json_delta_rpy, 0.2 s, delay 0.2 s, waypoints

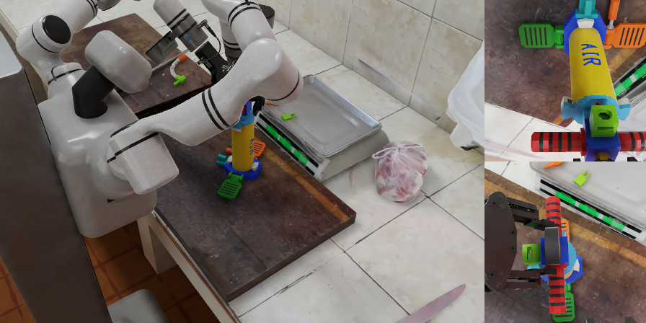R 315 -97 327, 22 13 -97, 50 -87 0, 31. L 355 2 299, 36 -60 -72, 85 52 -1, 49. Camera -221 -833 1010, 42 60 -68, 82 -58 0

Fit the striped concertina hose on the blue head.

{"right": {"position": {"x": 0.0, "y": -0.2, "z": 0.0}, "rotation": {"roll": 0.1, "pitch": -0.3, "yaw": 0.3}}, "left": {"position": {"x": -7.1, "y": 12.4, "z": 34.1}, "rotation": {"roll": -0.1, "pitch": 0.0, "yaw": 0.3}}}
